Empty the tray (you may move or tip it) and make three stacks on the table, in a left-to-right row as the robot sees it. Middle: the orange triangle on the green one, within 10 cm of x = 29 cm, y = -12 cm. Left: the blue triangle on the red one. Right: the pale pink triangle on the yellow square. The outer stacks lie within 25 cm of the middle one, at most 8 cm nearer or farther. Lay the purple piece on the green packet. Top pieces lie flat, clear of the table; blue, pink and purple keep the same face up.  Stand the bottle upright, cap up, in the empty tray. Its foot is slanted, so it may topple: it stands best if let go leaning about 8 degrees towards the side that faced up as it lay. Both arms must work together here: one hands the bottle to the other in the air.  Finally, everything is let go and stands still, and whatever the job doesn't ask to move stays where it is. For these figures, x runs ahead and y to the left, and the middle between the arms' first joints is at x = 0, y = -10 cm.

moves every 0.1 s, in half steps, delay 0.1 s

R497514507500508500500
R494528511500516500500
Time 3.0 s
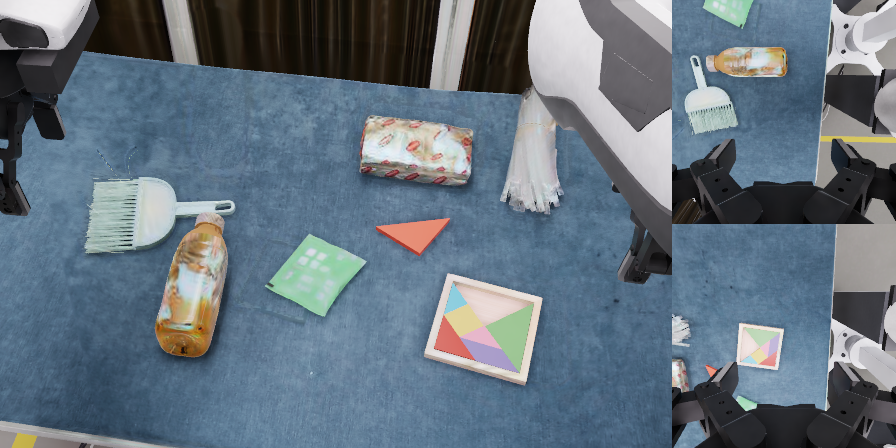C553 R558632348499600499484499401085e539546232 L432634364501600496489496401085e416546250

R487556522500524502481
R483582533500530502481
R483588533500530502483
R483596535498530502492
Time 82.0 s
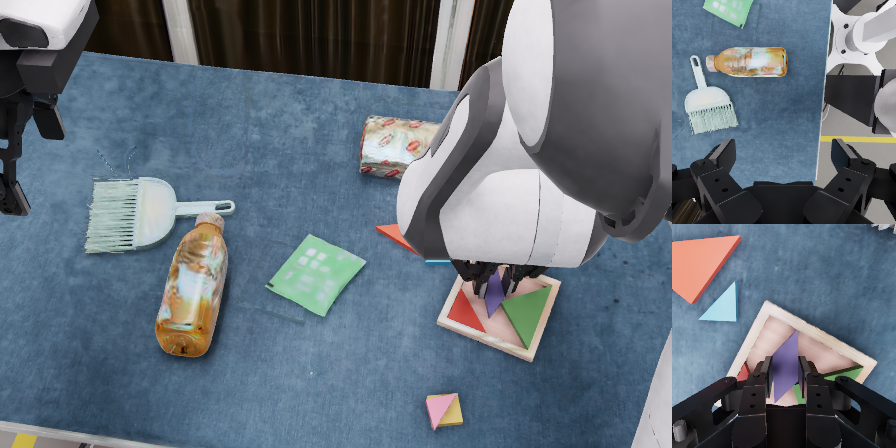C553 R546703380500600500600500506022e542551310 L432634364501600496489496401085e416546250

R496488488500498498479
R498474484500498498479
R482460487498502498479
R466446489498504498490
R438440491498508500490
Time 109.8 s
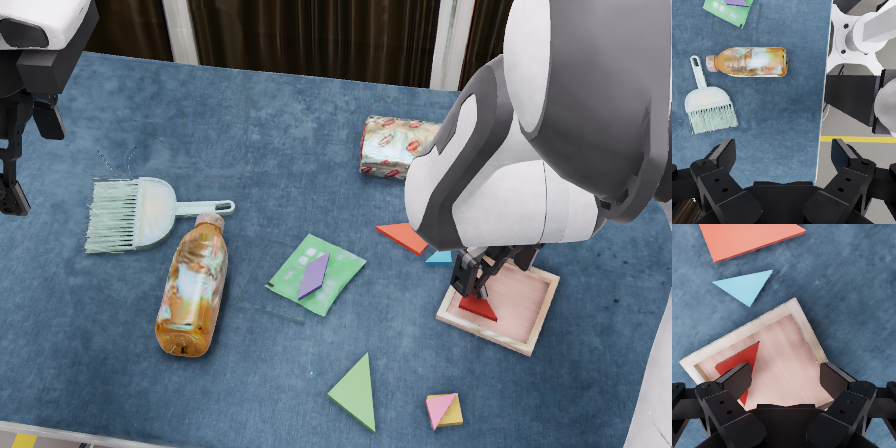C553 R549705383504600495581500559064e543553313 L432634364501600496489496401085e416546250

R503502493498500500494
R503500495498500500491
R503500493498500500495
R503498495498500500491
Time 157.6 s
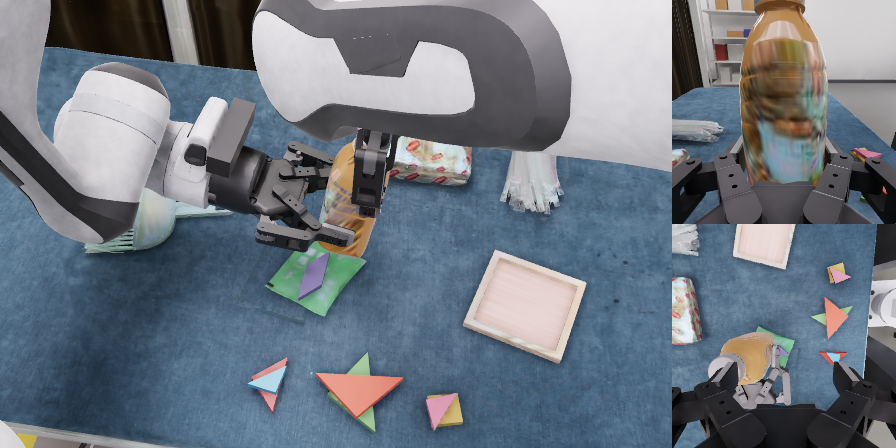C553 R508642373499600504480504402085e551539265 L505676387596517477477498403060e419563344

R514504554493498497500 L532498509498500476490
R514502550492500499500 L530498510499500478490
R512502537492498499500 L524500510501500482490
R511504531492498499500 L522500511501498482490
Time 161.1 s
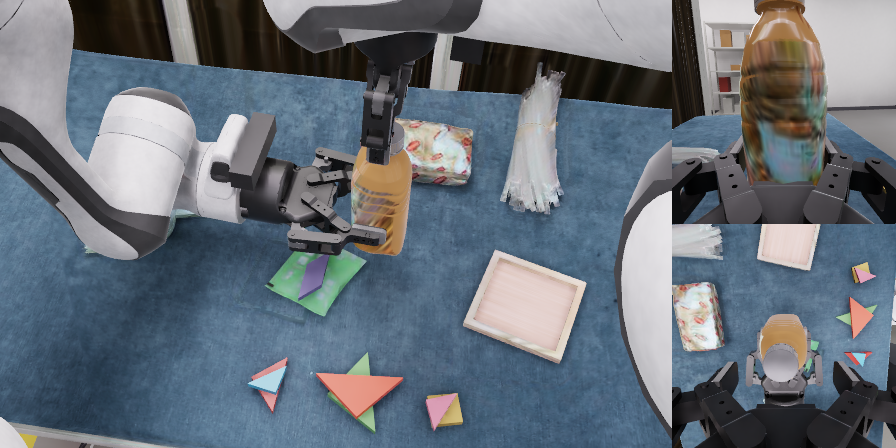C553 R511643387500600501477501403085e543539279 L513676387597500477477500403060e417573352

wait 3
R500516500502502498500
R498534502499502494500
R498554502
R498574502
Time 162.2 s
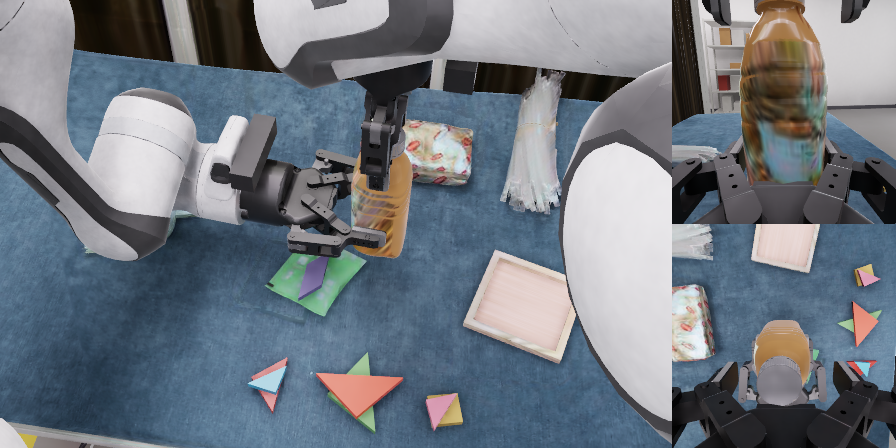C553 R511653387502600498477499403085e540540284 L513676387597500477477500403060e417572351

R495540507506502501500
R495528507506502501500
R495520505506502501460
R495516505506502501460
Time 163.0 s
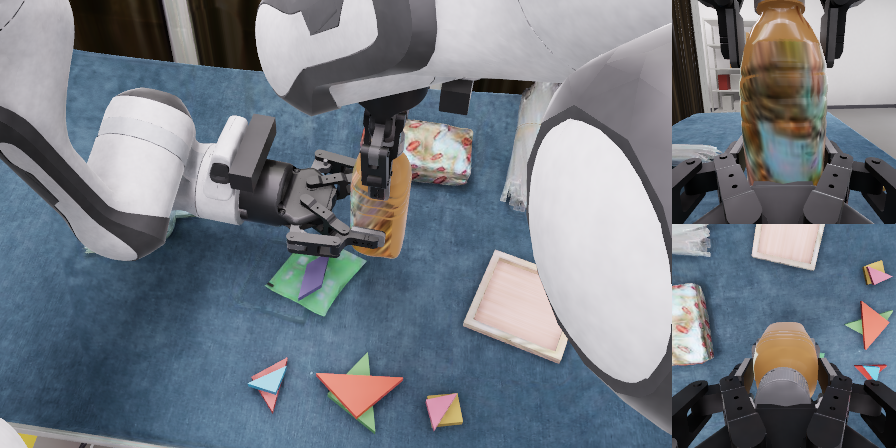C553 R511659388502600499477500403057e539541286 L513677387597501477477500403060e417572351

R496512501502502502460 L502496502
R496510501502502500460 L504492499
R498506500 L504490499
R498506500 L506488499
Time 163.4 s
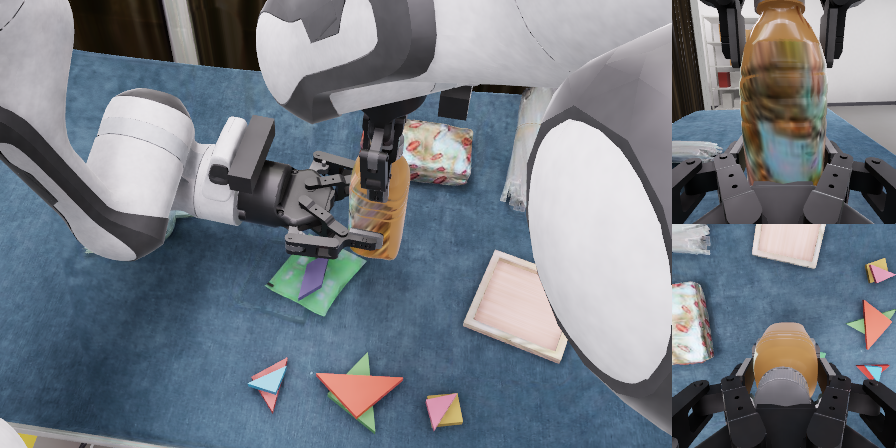C553 R511659388502600500477501403056e539541286 L512678387597502477477500403060e417572351

R498506500 L506488499
R498506500 L506488499
R498506500 L506488499497500494525
R498506500 L506488499497500494525
R498506500 L506488499497500494525
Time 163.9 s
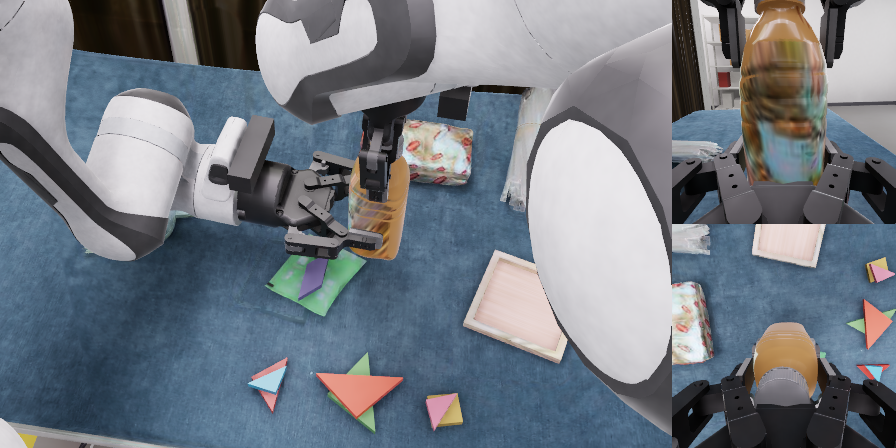C553 R511660388502600501477501403056e538541286 L513677387597501477477500403063e417572351

L500504502500500500519
R503488506 L489524506503498506510
R503478510 L485530506503496508500
R503476510 L485530506503498508500
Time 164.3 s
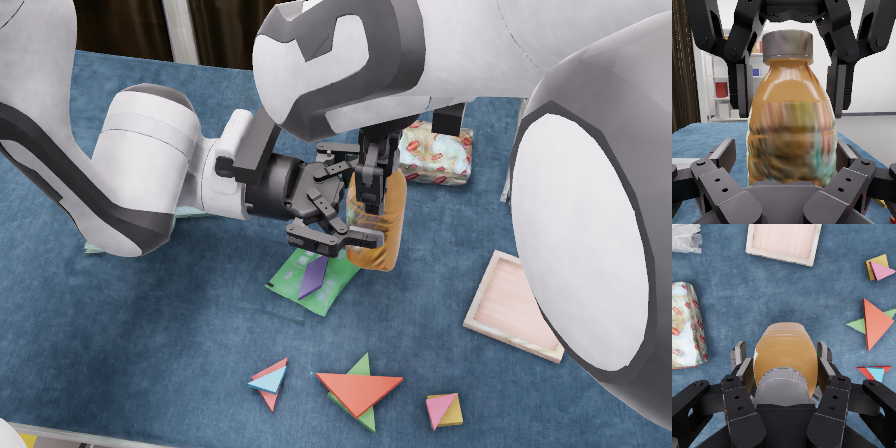C553 R510663387503600500476501403056e538541288 L515673386597497476476499403085e417572351

R505478507 L488526504503498506500
R504482501 L494518499
R506488497 L497512496
R505494493 L499508494
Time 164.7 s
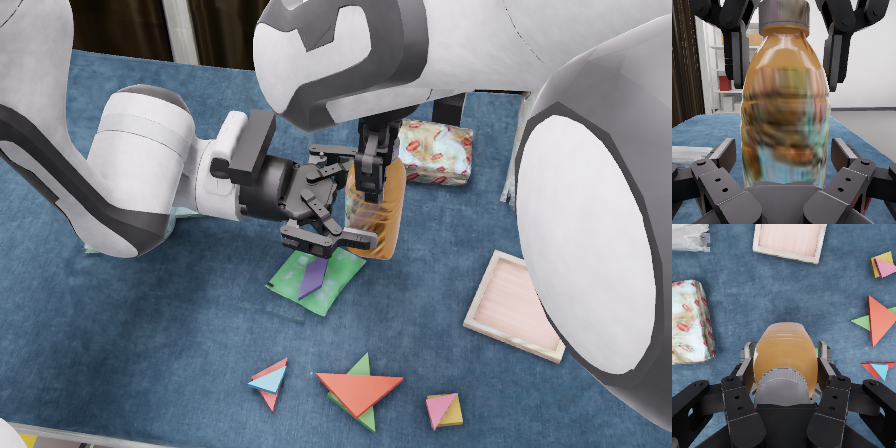C553 R510661389502600502476502403056e538541287 L513675388597500478478499403084e417572351

R505498491 L501506494
R505500493 L501502496
R517502491 L486500500
R531502489497498496490 L471498507
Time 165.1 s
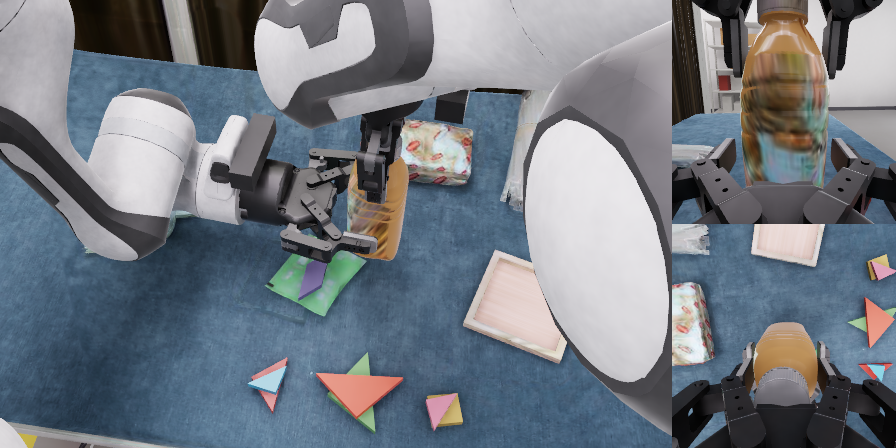C553 R510660388502600501476502403056e538541286 L513676387597500477477499403084e417573352

R556500481 L444496515
R575500474499498496490 L420490520
R580502469499498496490 L415484523
R585504463 L409472524
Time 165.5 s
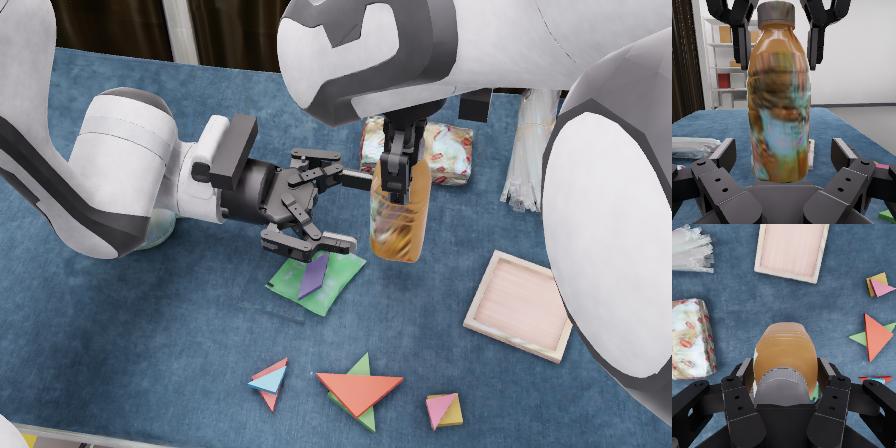C553 R518660387505600500476501403056e540541285 L506678388597501477477500403084e414573351

R585506459499498496490 L411464524
R585508459 L411458524
R562506466 L436460516
R560514467502496498490 L438460516
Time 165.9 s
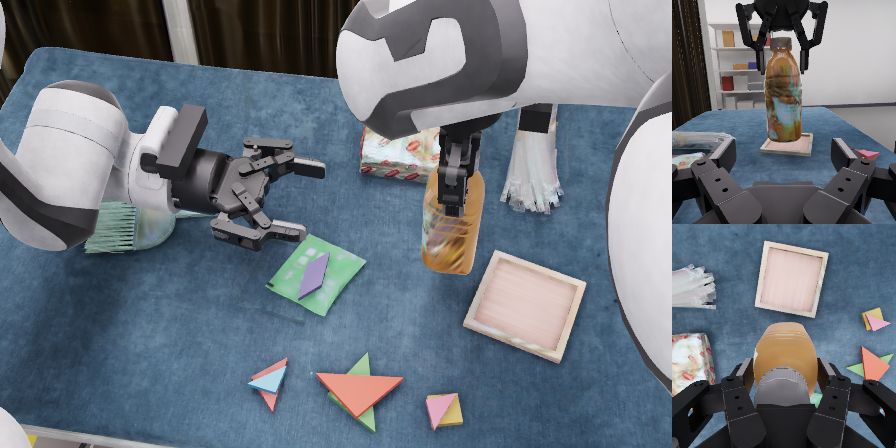C553 R532661383508600499475501403056e544540282 L492676392598500478478502402084e408572350

R564522468 L438460516494504501500
R572530467502496498490 L432458517494504501500
R559528475 L444462515494502501500
R552528480506498499490 L442464515494502501500
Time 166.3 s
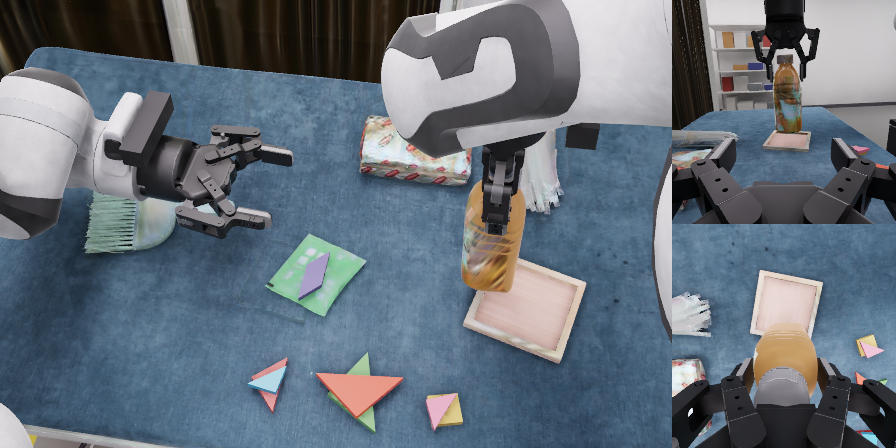C553 R542663379511599497476499403056e546539279 L483674394598500478478502403084e405571348

R538528486506498499490 L445464512494502499500
R531526489508496499490 L449466512494504499500
R521522493506496499490 L461468510494504499500
R514522496506496499490 L467470509494504501500
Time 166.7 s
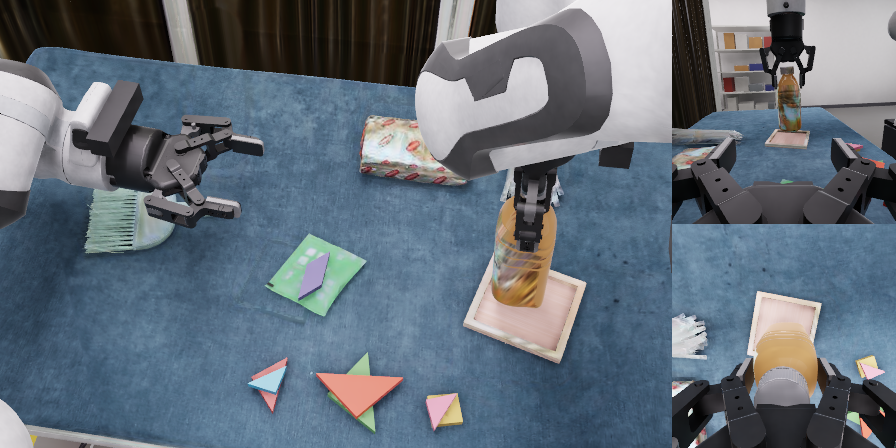C553 R550666376513599496476499403056e547539279 L474671396598500478478502402084e402570347

R508522499506498501490 L471470509494502501500
R506524501506498501490 L475472508494502501500
R504524501506498501490 L477472506494502501500
R505528503506498501490 L479472505494504501500
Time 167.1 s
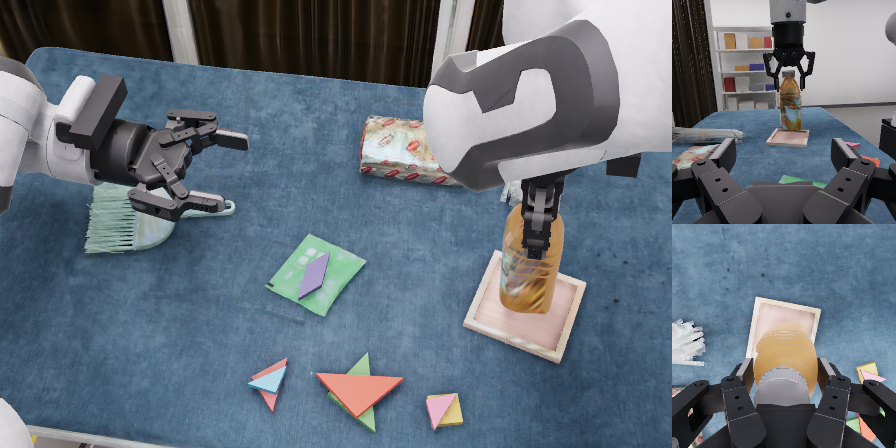C553 R551667375513599496476500403056e548539279 L471671397598500478478502402084e401570347

R503530506506498501490 L482474503494504501500
R501532506 L486474504494504499500
R501530508 L490476502494502499500
R501530508 L494476501494502499500
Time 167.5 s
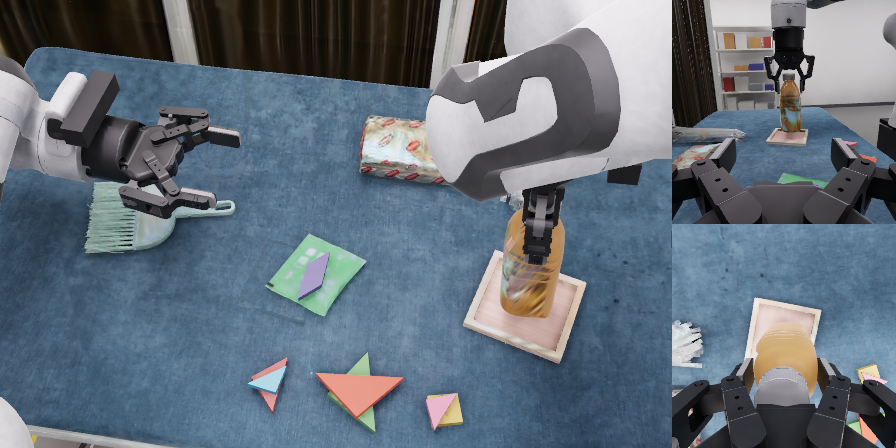C553 R552669374513599497476500403056e548539279 L468670398597500478478502403084e400570346

R501526508 L494478501494502501500
R501522508 L496478501494502501500
R501520508 L496478501494502501500
R501518508 L496480501
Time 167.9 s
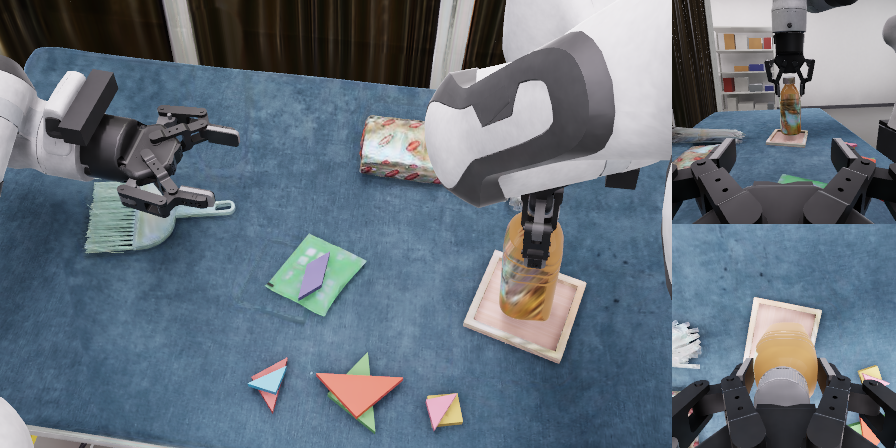C553 R552670374513599497476500403056e547540280 L468669398597500478478501403084e400570346

R501516506 L498486500
R501512504 L500492500
R501506504
L502504498
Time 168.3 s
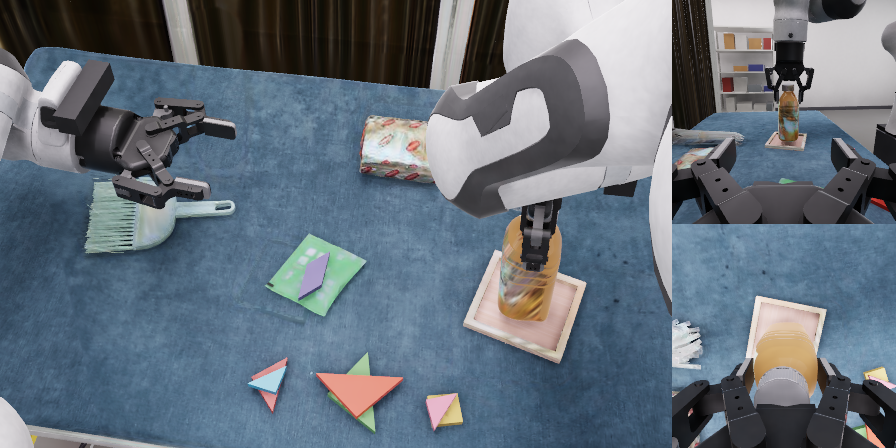C553 R552672375513599499476502403056e547540281 L467667398597500477477500403084e401568345

L504506497
R498496500 L504506497
R498496500 L504504497
R498496500 L504504497
R498496500 L502504498
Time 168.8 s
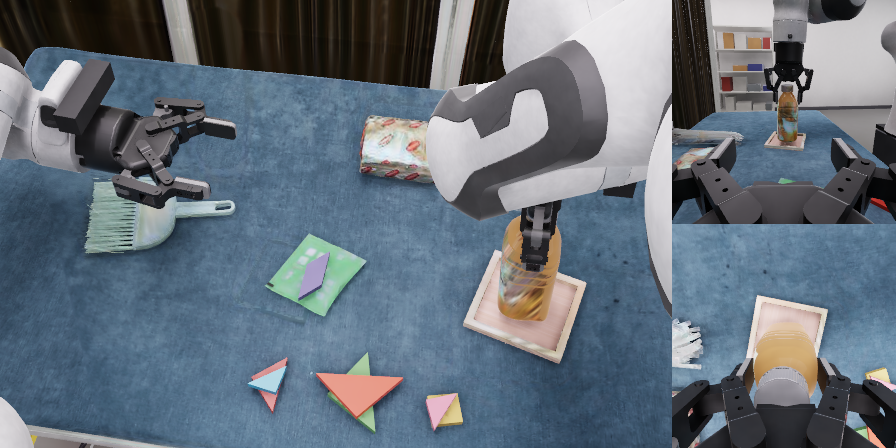C553 R552673375513599499477502403056e547540282 L468667398597500477477500403084e401568345

R498496500
R498496500
R498496500
R498496500
R498496500
R498496500
R498500500
R498506500
R498512500
R498516500
R500520500
R500524500
R500526498
R500526498
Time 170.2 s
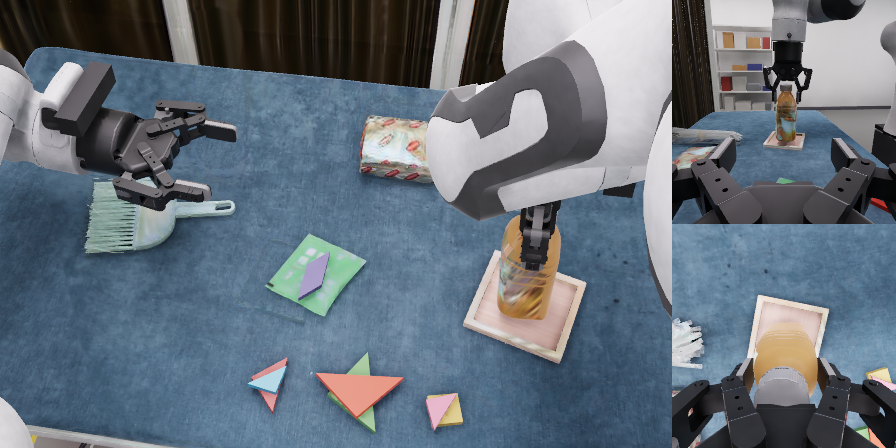C553 R552673376513599499477503403056e547540282 L468667398597500477477499403084e401568345

R500524498
R500522498
R500518498500500500514
R500516498500500500514
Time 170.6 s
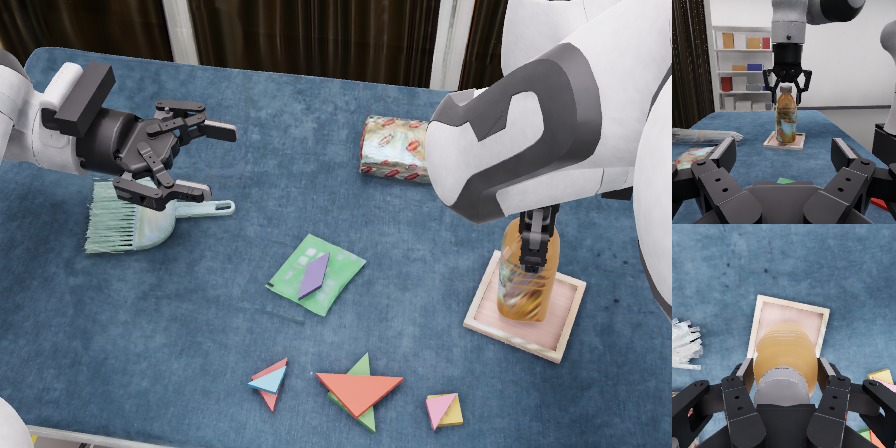C553 R552674376513599499477502403056e546540283 L468667398597500477477500403084e401568345

R498514498500500500530
R499512496498500500525
R497500494498500500516
R497490494498500500508
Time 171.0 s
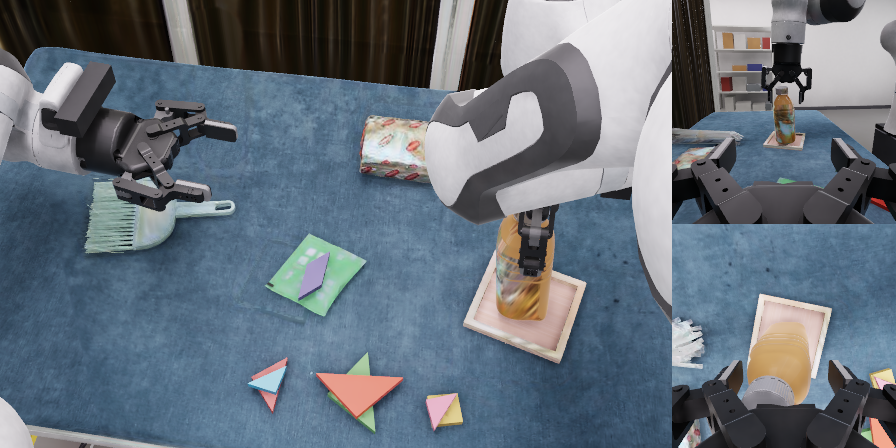C553 R552674376513599500477503403081e546540283 L468667398597500477477500403084e401568345

R493458493
R489430494
R486398490
R484378488
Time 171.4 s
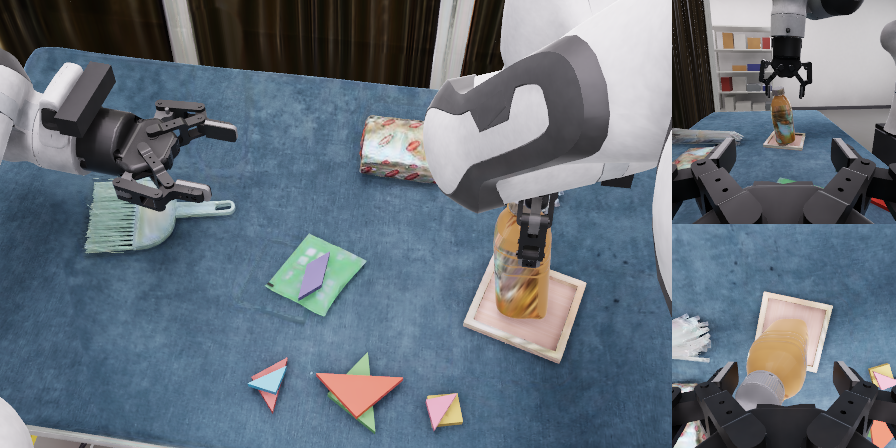C553 R550669377513599501478504403085e547539279 L468667398597500477477500403084e401568345

R485376484
R487384482494502499500
R491412481493504497500
R493434483493504497500
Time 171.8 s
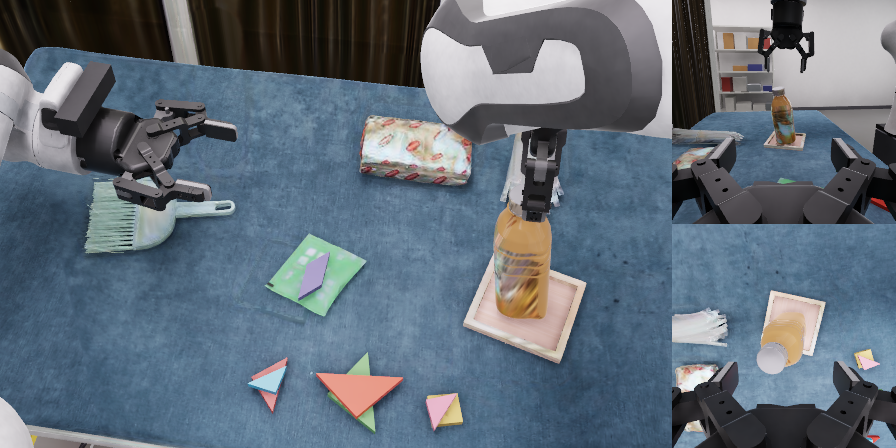C553 R548650378512599502478505402085e550539269 L468667398597500477477500403084e401568345

R495468483493504497500
R498490484491504497500
R500504484491504497500
R500508486491504497500
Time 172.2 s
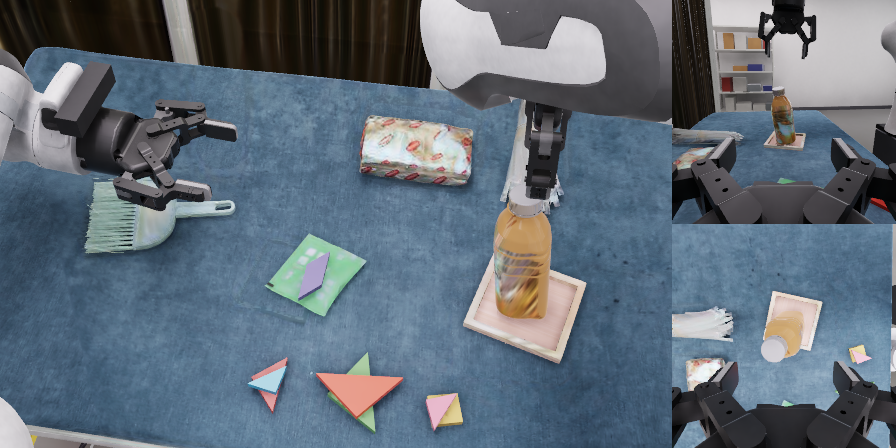C553 R547643377512599503479505402085e552539264 L468667398597500477477500403084e401568345

R500508486491504497500
R500508486493504497500
R500506490494504499500
R499504496
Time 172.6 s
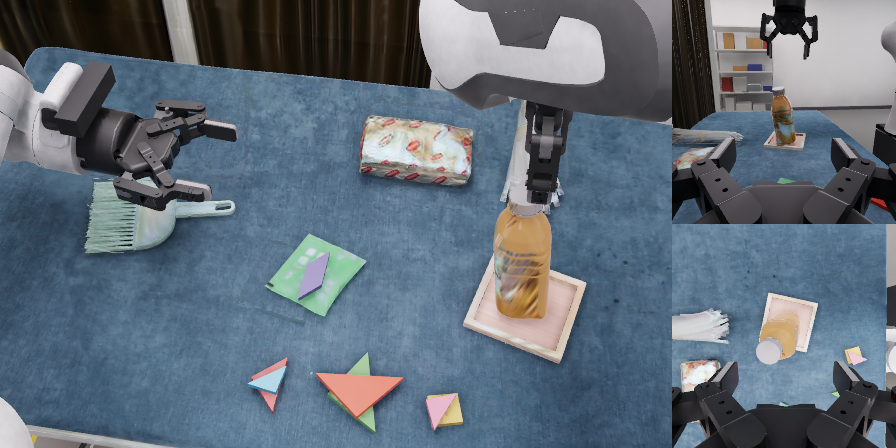C553 R547643376513599500479503402085e551539264 L468667398597500477477500403084e401568345

R500504500
R498502502
R499502504
R499502504
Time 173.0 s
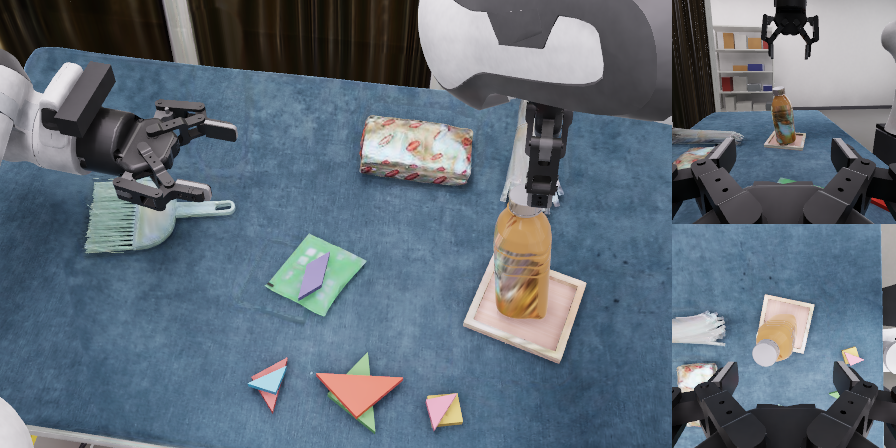C553 R548644375513599499477502403085e551539264 L468667398597500477477500403084e401568345

hold
hold
hold
hold
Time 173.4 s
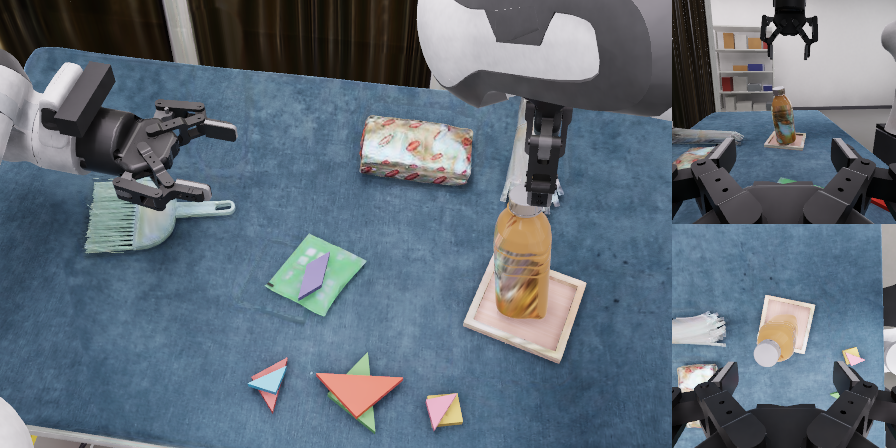C553 R548644376514599499477502403085e551539265 L468667398597500477477500403084e401568345

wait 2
R498516502498500500500
R499534506494500499500
R498556525486502498500
R496574543477504495500
